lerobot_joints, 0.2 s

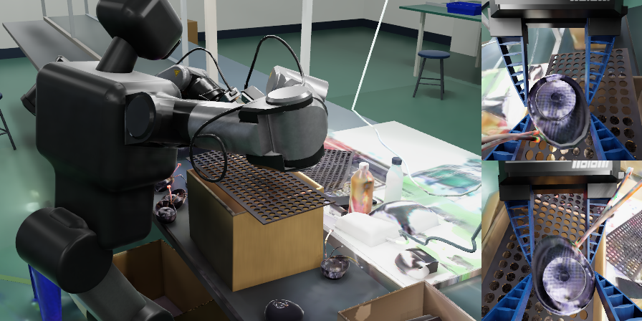R joints 9 -99 -24 -133 62 -47 38, 331 -166 337, 33 63 -71, 94 -14 32, 67. L joints -57 35 -34 -113 -95 -59 -50, 335 -133 329, 2 -89 -45, -94 13 -30, 62. Camera -689 -1035 844, 68 63 -38, 68 -73 0
{"right_j1.pos": 9.0, "right_j2.pos": -99.2, "right_j3.pos": -24.5, "right_j4.pos": -133.5, "right_j5.pos": 61.9, "right_j6.pos": -46.7, "right_j7.pos": 37.7, "right_grip.pos": 66, "left_j1.pos": -56.7, "left_j2.pos": 34.9, "left_j3.pos": -33.6, "left_j4.pos": -112.6, "left_j5.pos": -94.7, "left_j6.pos": -58.9, "left_j7.pos": -49.8, "left_grip.pos": 62}

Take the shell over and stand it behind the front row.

{"right_j1.pos": 9.0, "right_j2.pos": -99.0, "right_j3.pos": -24.5, "right_j4.pos": -133.4, "right_j5.pos": 61.4, "right_j6.pos": -47.1, "right_j7.pos": 37.0, "right_grip.pos": 89, "left_j1.pos": -56.9, "left_j2.pos": 34.8, "left_j3.pos": -33.6, "left_j4.pos": -112.4, "left_j5.pos": -94.7, "left_j6.pos": -58.7, "left_j7.pos": -49.8, "left_grip.pos": 22}
